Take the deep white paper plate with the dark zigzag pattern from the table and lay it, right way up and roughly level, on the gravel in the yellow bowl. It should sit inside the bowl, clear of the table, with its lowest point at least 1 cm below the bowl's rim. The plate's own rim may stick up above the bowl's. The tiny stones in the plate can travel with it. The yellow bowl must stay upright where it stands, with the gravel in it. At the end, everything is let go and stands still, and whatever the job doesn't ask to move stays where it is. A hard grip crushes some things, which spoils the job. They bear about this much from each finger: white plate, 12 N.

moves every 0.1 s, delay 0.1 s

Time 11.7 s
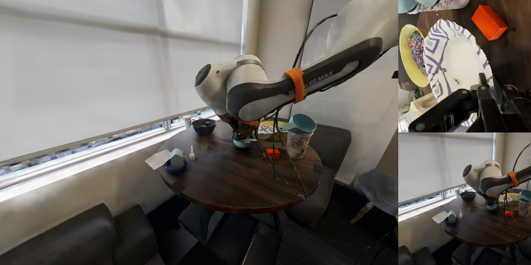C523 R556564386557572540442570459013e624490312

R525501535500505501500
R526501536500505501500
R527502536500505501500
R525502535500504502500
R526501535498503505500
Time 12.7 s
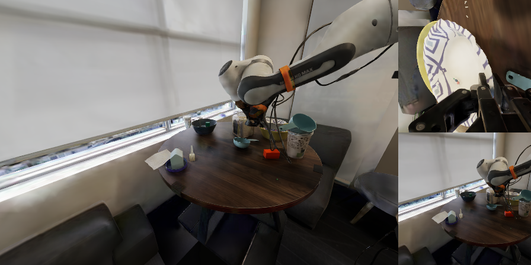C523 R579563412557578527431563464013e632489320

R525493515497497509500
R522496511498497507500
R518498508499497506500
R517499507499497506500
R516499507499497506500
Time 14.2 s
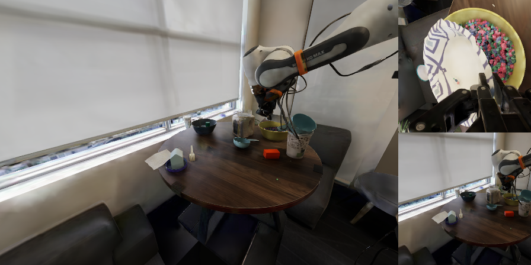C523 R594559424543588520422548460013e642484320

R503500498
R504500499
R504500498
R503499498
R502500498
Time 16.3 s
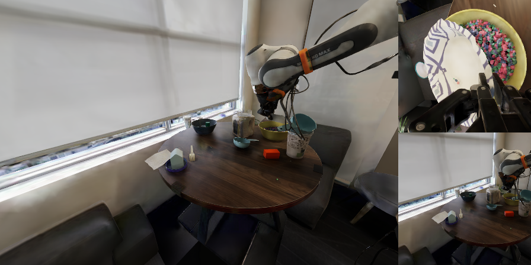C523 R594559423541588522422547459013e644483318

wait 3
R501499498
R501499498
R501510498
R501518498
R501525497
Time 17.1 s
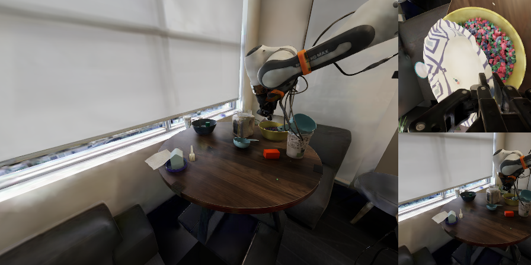C523 R594560424541588522422547459013e643483319

R500524498
R500522499
R500518500
R501515500503501501500
R501514500503501501500
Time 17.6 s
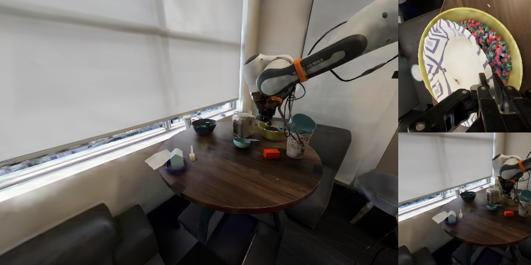C523 R594568423542588520423547456013e642485321

R501513500504501501500
R501513500504502501500
R502513500504502501500
R502510500504502501500
R502507501503501500500
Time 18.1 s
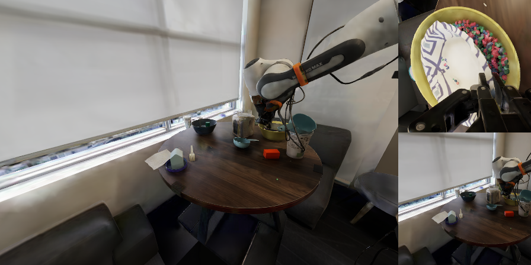C523 R594571423542589520423546457013e642485321

R502505501503501500500
R502503501504501500500
R502503501504501500500
R502503501504501500500
R503502501503501500500
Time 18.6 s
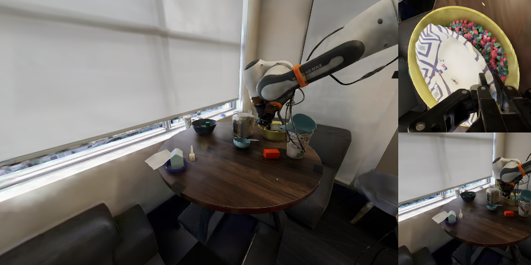C523 R593573423542589520422546457013e642485321

R503500500
R503499500
R502497499
R502497498
R501497498
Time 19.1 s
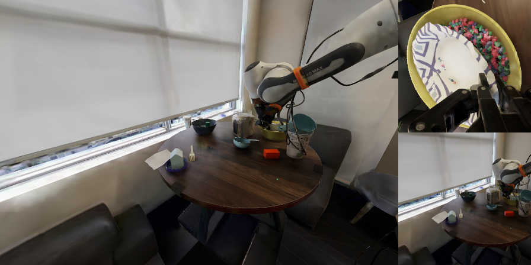C523 R594574424542588522422547459013e642485321

R501498498
hold
hold
hold
hold
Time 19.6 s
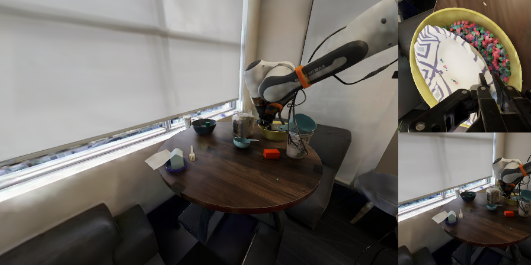C523 R594573423542588522422547459013e643484320

hold
R499501501500500500509
R499502501500500500509
R498498500500500500507
R497495499
R493486498
R490477496
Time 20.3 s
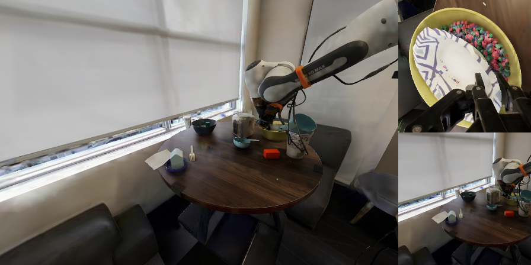C523 R594573423542588522422547459022e642484320

R485464493
R483455490
R483449489
R484448489
R489454492496500500540
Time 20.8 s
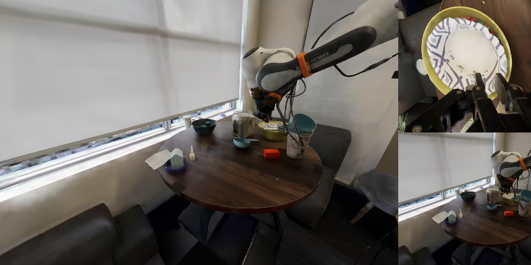C523 R589559421542587525422549461022e642483317

R492461494495500500540
R495476496495499500540
R496489496494499500540
R497498496494499500538
R497501495494499500529
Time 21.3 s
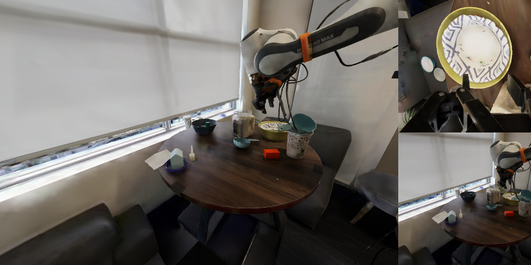C523 R587547420542587526422549462056e641483316

R496501496494499500520
R496501496495499500511
R496501498496499500500
R496502500
R498502501
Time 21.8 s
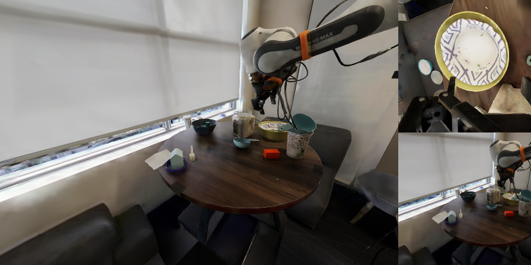C523 R587547419542588523422548459081e641483317

R499502502
hold
hold
hold
hold
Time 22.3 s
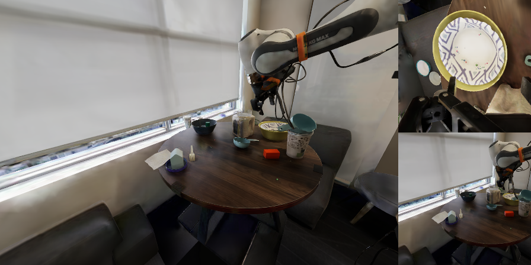C523 R586548419542588522422547459081e640484318

hold
hold
hold
hold
hold
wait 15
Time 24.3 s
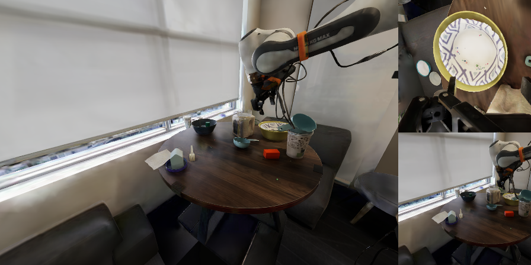C523 R587547419542588522422547459081e640484318

hold
hold
hold
hold
hold
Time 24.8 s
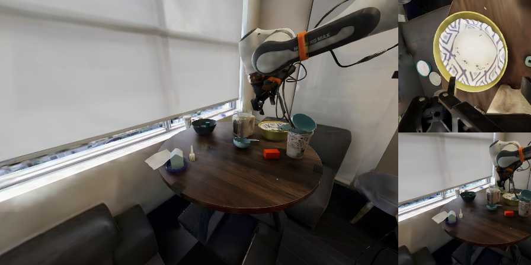C523 R587547419542588522422547459081e640484318

done
